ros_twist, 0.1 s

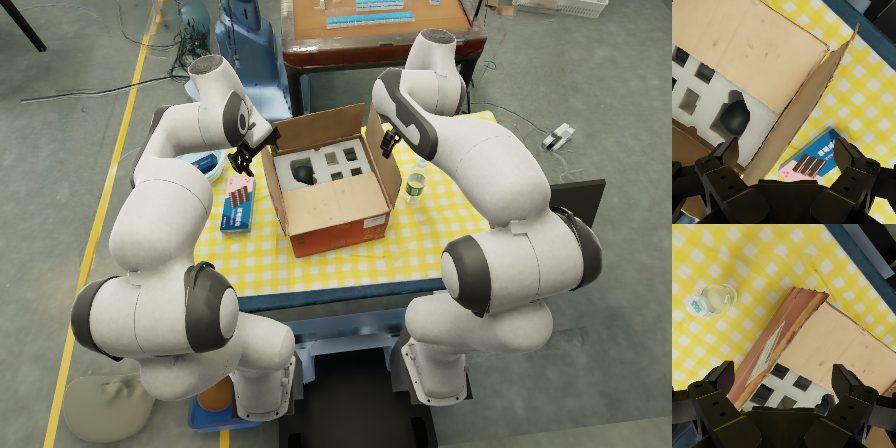R 473 -168 373, -2 13 -99, -68 73 11, 85. L 451 195 372, 3 -15 -99, -68 72 -13, 85. Camera -194 36 1192, 48 -2 -88, -8 -100 -1

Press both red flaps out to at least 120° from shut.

right_twist: {linear: {x: 0.000, y: 0.000, z: 0.000}, angular: {x: 0.00, y: 0.00, z: 0.00}}
right_gripper: {position: 0.085}
left_twist: {linear: {x: 0.000, y: 0.000, z: 0.000}, angular: {x: 0.02, y: 0.02, z: -0.01}}
left_gripper: {position: 0.085}
